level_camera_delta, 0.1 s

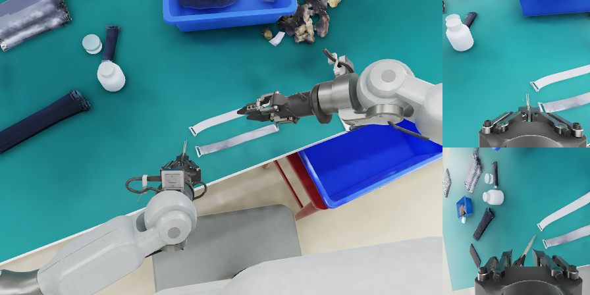R 55 833 306, -76 64 9, 64 77 -8, 36. L -93 963 246, -2 77 64, 100 0 3, 5. Camera 1040, 0 96 27, 100 0 0

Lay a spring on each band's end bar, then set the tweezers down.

R500500500500500500499 L504499507500500500495
